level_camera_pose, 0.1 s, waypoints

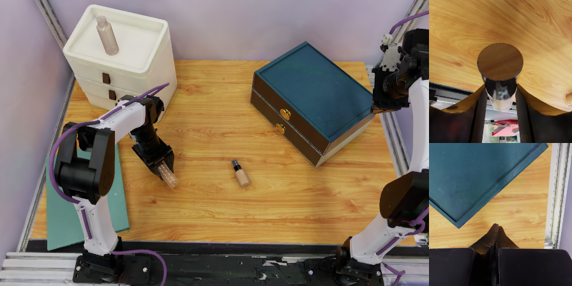R 408 693 511, 4 88 48, 100 0 -8, 0. L -152 905 431, 12 98 -17, 78 1 63, 31. Camera 960, 0 86 51, 100 0 0
R602673378504588548600500492000 L462726358512598483578501563031

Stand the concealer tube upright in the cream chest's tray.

R602673378503588547600501493000 L462724358513598483578500563025
